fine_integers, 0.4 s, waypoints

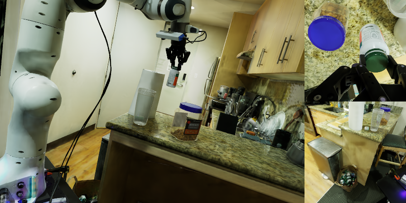R 636 -1 338, 30 4 -95, -2 100 4, 38. Camera -200 -668 344, 72 67 -19, 69 -69 22
63615,-138,33809,-247,28402,548,3805

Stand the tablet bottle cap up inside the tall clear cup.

57631,8118,32947,-70,28614,67,4
